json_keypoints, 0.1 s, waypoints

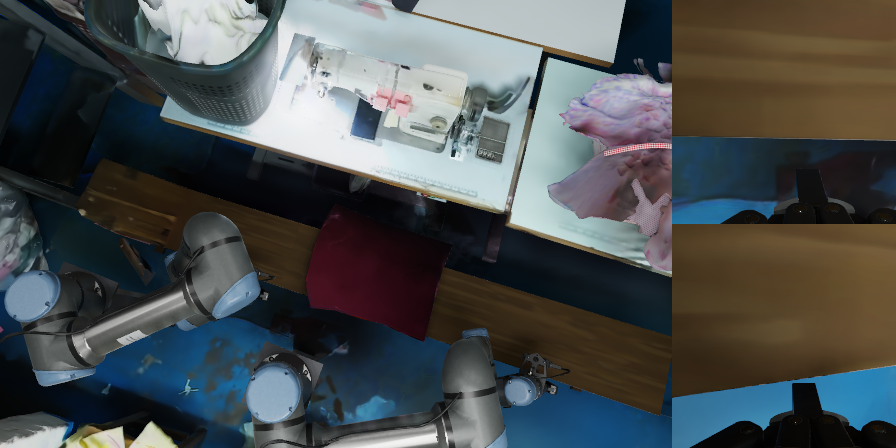R 256 -1040 410, 20 -48 -86, 3 -87 49, 0. L 205 -83 413, 25 -11 -96, 9 -99 14, 0. Camera 170 -370 2155, 19 7 -98, 36 -93 0
{"right": {"points": [232.6, -982.3, 512.3, 256.1, -1031.1, 404.7, 256.6, -1048.5, 414.6]}, "left": {"points": [175.5, -68.9, 528.0, 205.8, -92.4, 413.9, 204.0, -72.7, 411.1]}}

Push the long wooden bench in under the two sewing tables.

{"right": {"points": [239.1, -982.2, 514.5, 262.9, -1032.2, 407.6, 263.6, -1049.5, 417.7]}, "left": {"points": [175.7, -68.7, 528.5, 206.3, -92.3, 414.5, 204.6, -72.6, 411.7]}}
